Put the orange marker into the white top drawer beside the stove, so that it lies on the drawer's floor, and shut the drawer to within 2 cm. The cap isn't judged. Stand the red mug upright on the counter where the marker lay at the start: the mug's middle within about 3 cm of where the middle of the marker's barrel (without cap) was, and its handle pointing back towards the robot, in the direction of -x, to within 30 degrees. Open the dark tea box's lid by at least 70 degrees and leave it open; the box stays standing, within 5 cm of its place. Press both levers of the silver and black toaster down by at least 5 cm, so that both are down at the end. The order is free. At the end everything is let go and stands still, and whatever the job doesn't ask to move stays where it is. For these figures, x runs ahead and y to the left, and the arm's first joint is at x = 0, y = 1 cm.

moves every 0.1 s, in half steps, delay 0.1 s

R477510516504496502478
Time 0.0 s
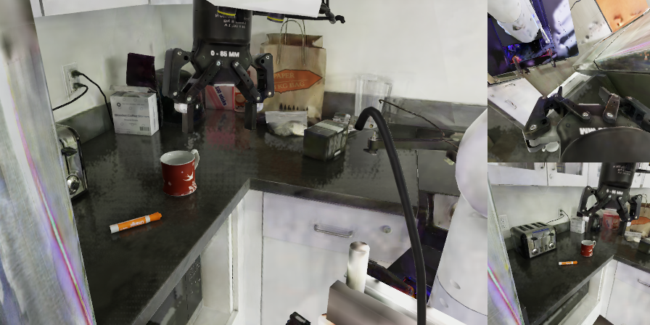C526 R492554375497598479413487453088e594466327

R451518531509492507478
R451518531509490507481
R439524538510488506469
R432526547513486506478
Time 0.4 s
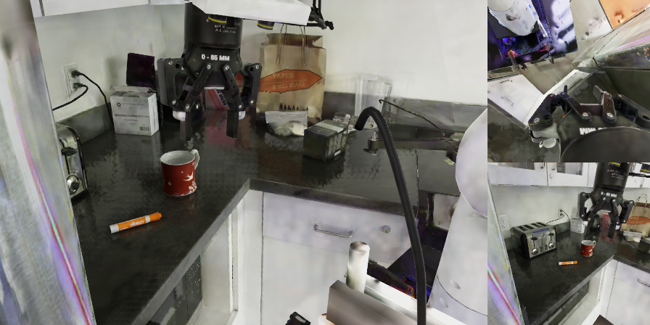C526 R487556378494598482414486451066e592465329

R443520541510488506479
R438522544510486506467
R432524550513484506477
R444518542512486505478
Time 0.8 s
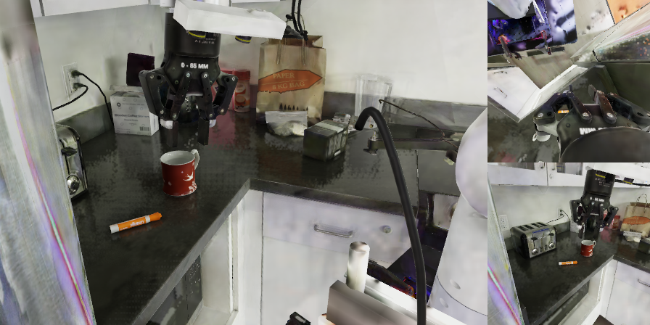C526 R479560383491599486417485446040e585463334

R438522544512486505465
R429524549513486506475
R441520542512488505478
R437524547512486505485
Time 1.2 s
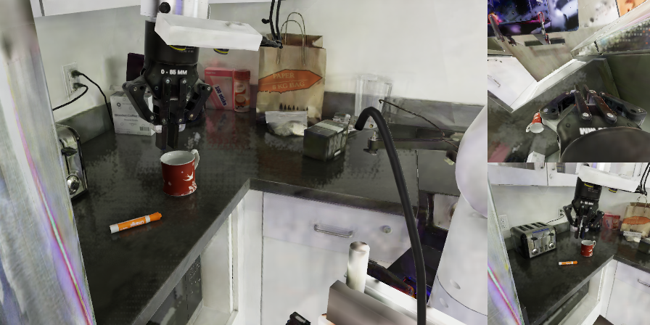C526 R470563389488599490421485441010e578462339

R430526551513484506495
R422528557514484508500
R433524549511486507500
R432526550513486506500
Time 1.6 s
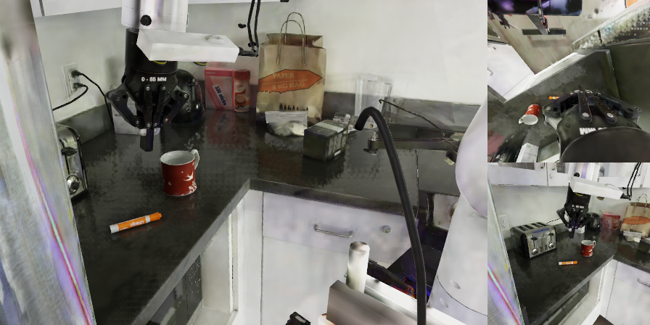C526 R462566394486599495425486436000e572461344

R428526554514484508500
R421528558517484509500
R432524550513486506500
R430526551511486507500
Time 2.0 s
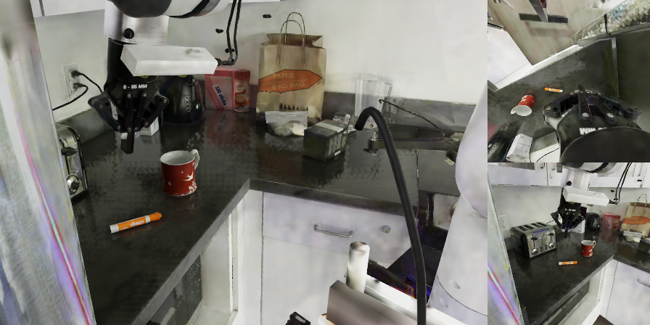C526 R451570401481598500430487430000e563462351

R425526554512484509500
R418528558515482510500
R432526550513486506500
R429528549513486506500
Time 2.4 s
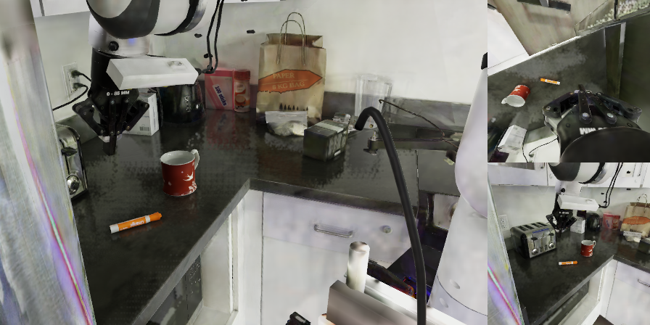C526 R441574408477597505435488425000e555464357

R424528552514484508500
R418528558515484510500
R431524548511486507500
R428526552511486507500
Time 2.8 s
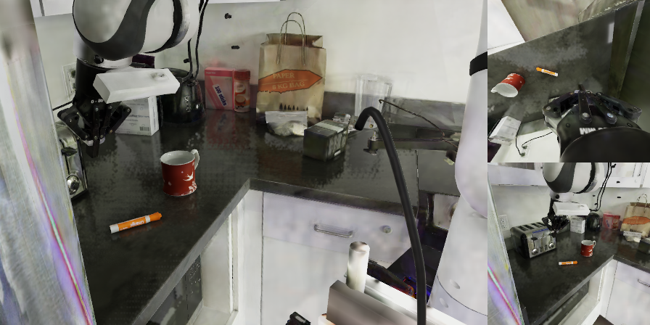C526 R431577414472596509440490421000e548468364

R424528556514484508500
R418528562515484510500
R431526552514486508500
R429528553514486508500
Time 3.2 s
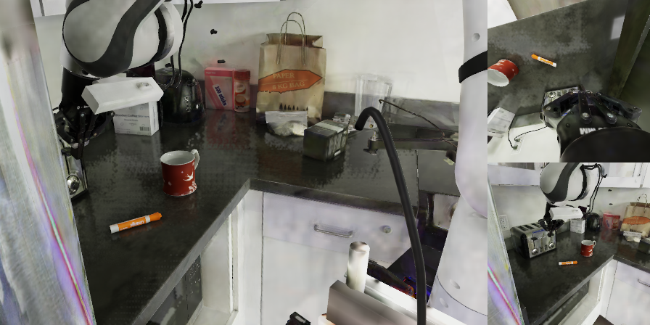C526 R422581420468594512445492417000e541473369

R423528555514484508500
R417530556517484509500
R427526550514486508500
R433526544513486506500
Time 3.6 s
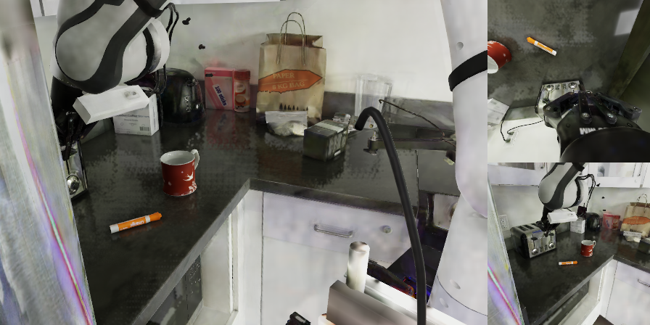C526 R412585427463592515450494414000e534478375

R440522540513488506500
R445518537512488505500
R452514533512490505500
R459512529509492504500
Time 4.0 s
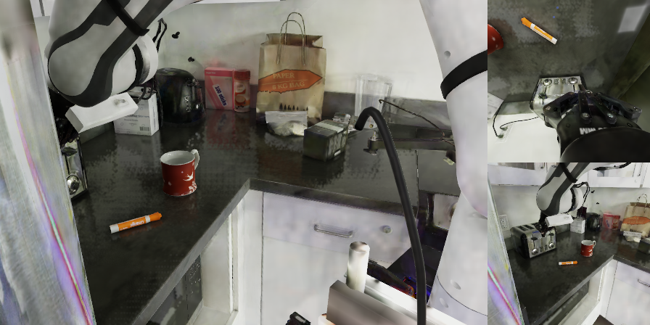C526 R404588431460590517454496411000e529484378

R467510527509492504500
R472510523508492502500
R475508521508494502500
R477508520508494502500
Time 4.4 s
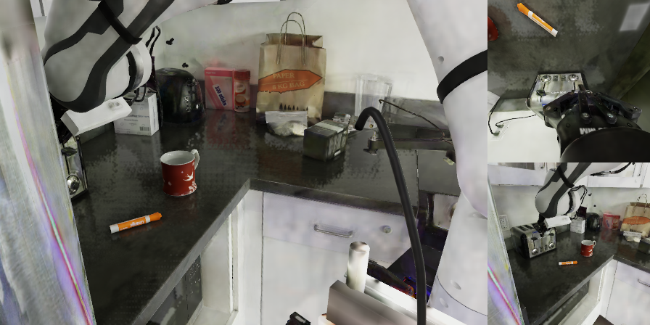C526 R401589433458589517456497410000e526487380

R477508520508494502500
R480508517508494502500
R485506514508494502500
R490504511507496500500
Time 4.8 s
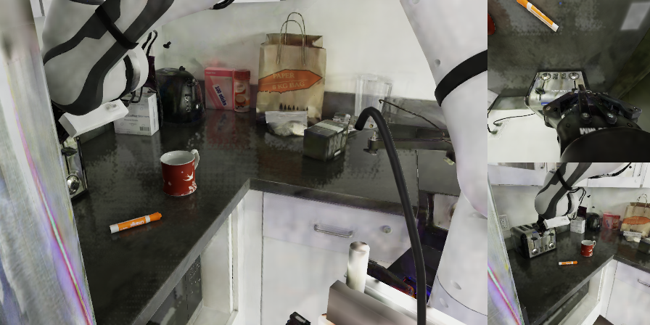C526 R398590435456588518458498409000e524489381

R493502509505496501500
R496502509504496500500
R496502509504496500500
R498502508
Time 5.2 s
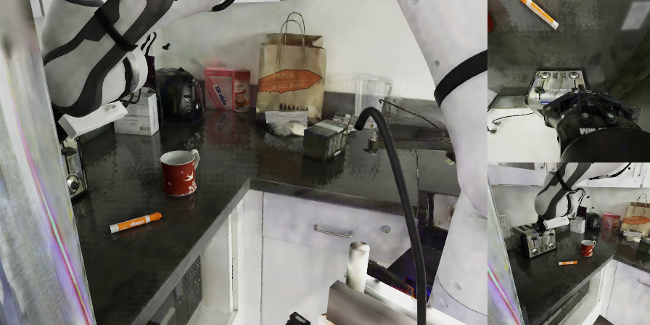C526 R397590436456588519458498409000e524490382

R498502504
hold
hold
hold
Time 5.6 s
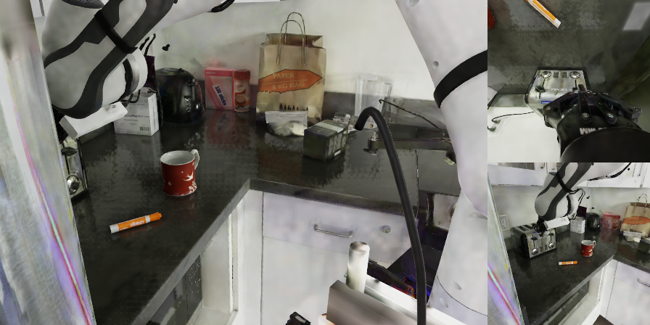C526 R397590436456588519460500409000e523490382

hold
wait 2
R475508508
R447518517
R424526524
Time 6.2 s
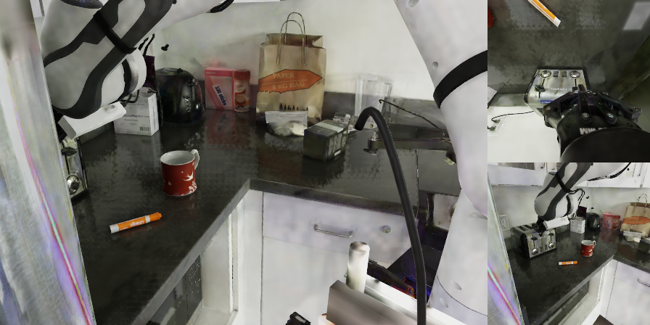C526 R396590437455587520460500409000e522492382

R417546525
R417560528
R434556525
R454564520
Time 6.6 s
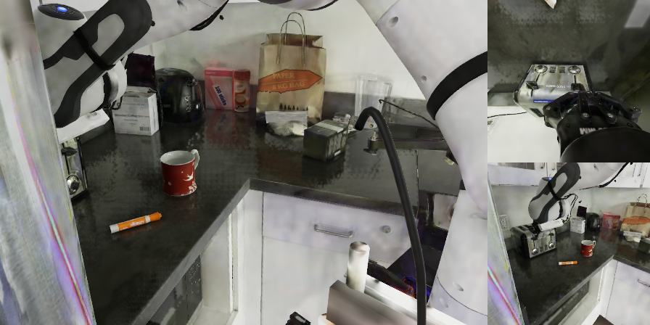C526 R385596439455587519460500408000e516501384

R474570515
R487570510
R492568507
R492558507
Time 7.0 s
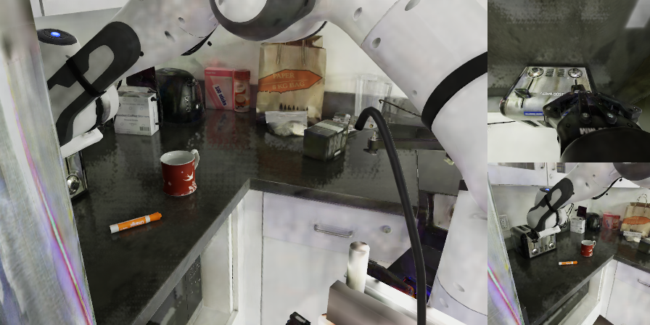C526 R382606441456588519460500408000e511511386

R492548507
R494540506
R494536506
R496534505
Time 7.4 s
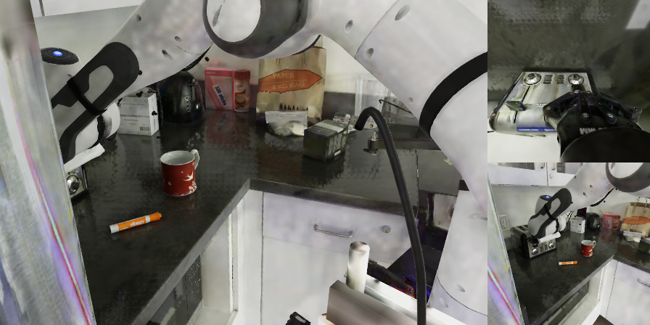C526 R381613441456588519460500408000e509515386

R496540505
R496540505
R496540505
R502490508
R509442511
R520404530
R536372549
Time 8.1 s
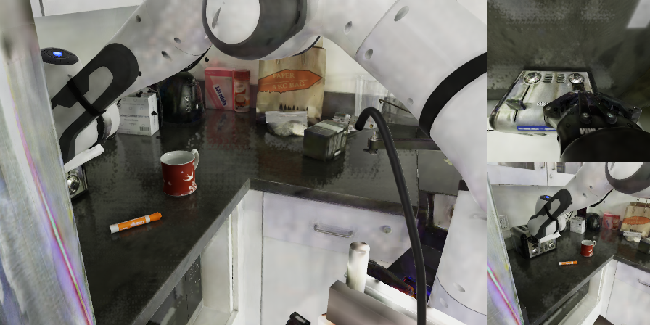C526 R381611442455587520460501408000e510515386

R550394566
R559432572495500496500
R559470572492500495500
R545494548491498496500
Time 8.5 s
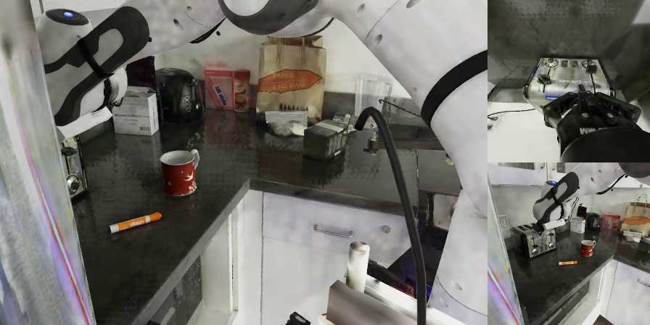C526 R385596455455586523459503409000e514509389

R537502548489498497500
R532502551490498499500
R530502563491500501500
R523504554489500502500
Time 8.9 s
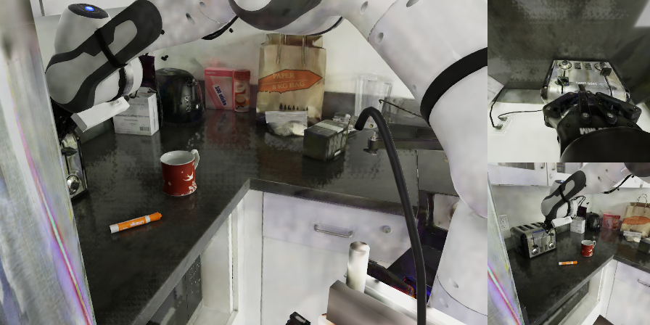C526 R391595465456587523460504408000e517509393

R516532544489500502500
R509556532489500502500
R502578515489500502500
R496590505490500503500
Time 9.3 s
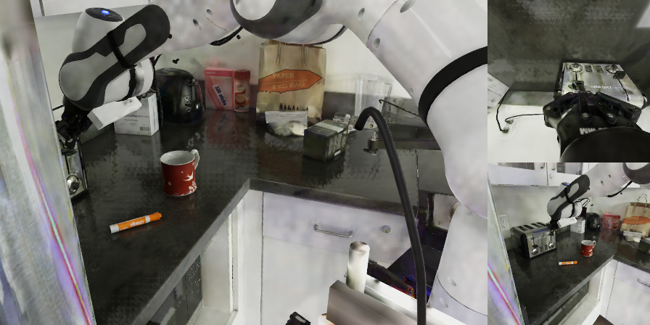C526 R396600473457587523460504409000e518513397

R492576498491500505500
R489560497494500506500
R489546497494500506500
R491538496494500506500
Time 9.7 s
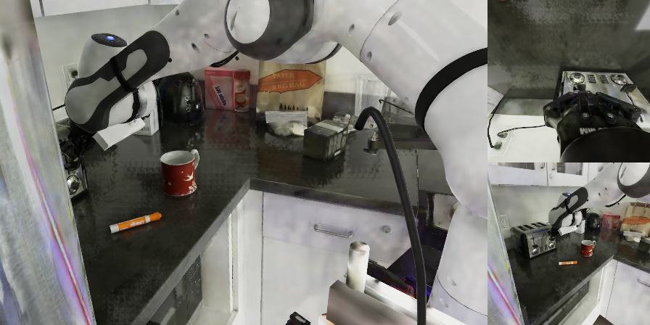C526 R396612474458588521460503408000e517520399

R492534498494502506500
R492536498493502504500
R492532498493502504500
R491532496493502504500
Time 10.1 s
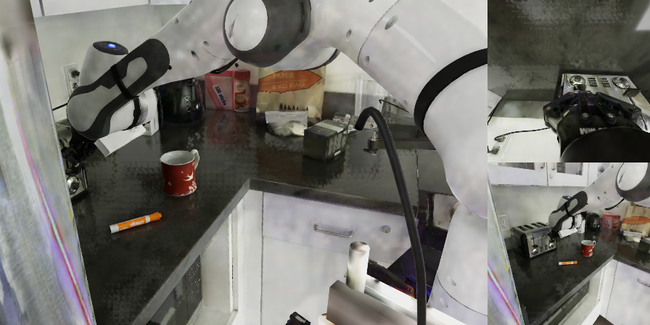C526 R396615474457588521461503408000e516521399

R502488492493502504500
R515446486493502504500
R533408473493502504500
R552376458493502504500
R578366435491502501500
R599370416492502498500
